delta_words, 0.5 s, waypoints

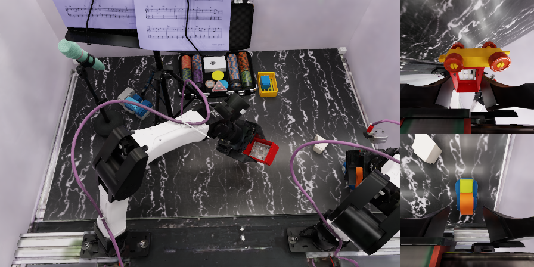R 468 890 364, -1 87 50, 100 0 2, 91. L 141 811 421, 53 84 8, 46 -37 81, 64. Camera 945, -3 86 51, 100 4 0

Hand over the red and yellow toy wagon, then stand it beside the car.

R left 40 up 46 near 14 tipaway 3 ccw 9 tipright 2 open 1 L right 0 tipaway 0 close 41
